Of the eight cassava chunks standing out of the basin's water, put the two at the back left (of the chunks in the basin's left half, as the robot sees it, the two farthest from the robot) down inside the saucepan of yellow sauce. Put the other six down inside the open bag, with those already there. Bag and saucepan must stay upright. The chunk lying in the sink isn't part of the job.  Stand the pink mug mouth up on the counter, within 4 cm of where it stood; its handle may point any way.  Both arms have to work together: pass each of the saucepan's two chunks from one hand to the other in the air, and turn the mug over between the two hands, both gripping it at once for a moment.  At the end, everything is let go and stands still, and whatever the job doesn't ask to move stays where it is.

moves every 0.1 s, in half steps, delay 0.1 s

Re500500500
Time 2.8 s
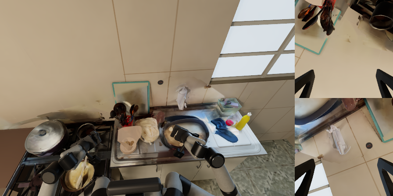C545 R546671353497563578410465525089e589700268 L420670344494561579416539463089e388702255

R500502504498500504500e500500502 L504504500
R501500510498500506500e502500506 L504504500
R503500514497500510500e503500510
R505496520497502514500e503500514
R506492524497502516500e505500518
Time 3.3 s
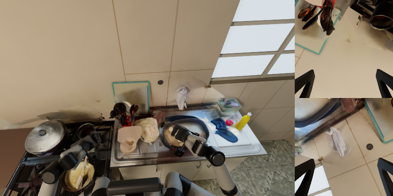C545 R546671356494565576412461526089e590700270 L420670344494561579416539463089e388702255

R506490530497502520500e505498520
R506488534499502522500e504498522
R506488536497502522500e506498524
R505488540496502524500e506496528
R505488544494504526500e506496530
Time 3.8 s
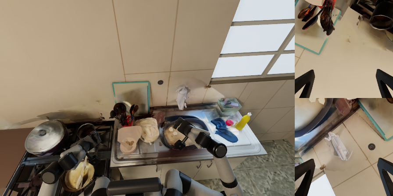C545 R548671363486567573419450530089e591700275 L420670344494561579416539463089e388702255

R505490548494504528500e506494532
R505490550494504528500e506494532
R504492552492504528500e506492534
R500494554490506527500e504490536
R498494556490506527500e503488538
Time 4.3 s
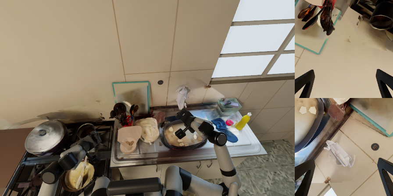C545 R550671377472569567435435540089e592698284 L420670344494561579416539463089e388702255

R496496558490506527500e503488538
R494500558488506527500e501486538
R490504557486508525500e501482538
R486506557486508523500e499480538
R484510557485508521500e499478538
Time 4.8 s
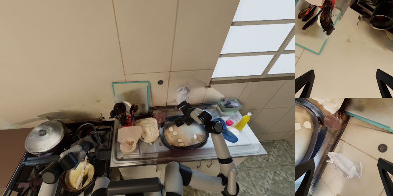C545 R549675390462571559450430552089e593694293 L420670344494561579416539463089e388702255

R482516555485508521500e498478536
R478518553485510519500e498476534
R477524549483510515500e496474534
R475528542481510513500e494472534
R473528538481512511500e494470530
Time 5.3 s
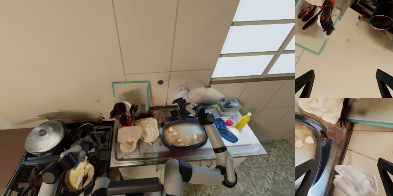C545 R544684402455575548465436568089e592688301 L420670344494561579416539463089e388702255

R474534534482512507500e492468528
R474540530482512503500e492468526
R476542524484512501500e490468523
R477542518484512499500e491468519
R483546513484512497500e491468517
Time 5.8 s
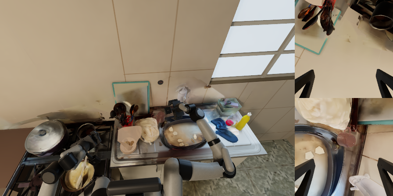C545 R537699408457584535475452584089e590680308 L420670344494561579416539463089e388702255

R485548507484512495500e491468513
R490548501484514493500e491468511
R494548498487514489500e489468509
R500548494489512487500e489470507
R505546490489512487500e492470505
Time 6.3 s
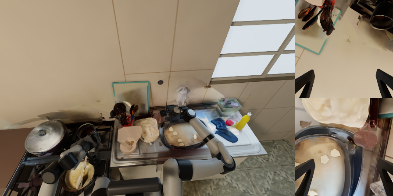C545 R536713407466591525481468593089e588673310 L420670344494561579416539463089e388702255

R511546487491512487500e492472503
R513542485493512485500e492472501
R519540483493512483500e492474499
R523536482493512483500e492474499
R523530484495510484500e492476497
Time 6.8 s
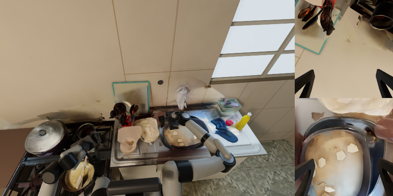C545 R539727401481597516487481597089e586667311 L420670344494561579416539463089e388702255

R523528484497508486500e492480497
R523526486497508486500e494482498
R525522484497508486500e494484498
R521518487499506488500e496486496
R517512491501504490500e496488496
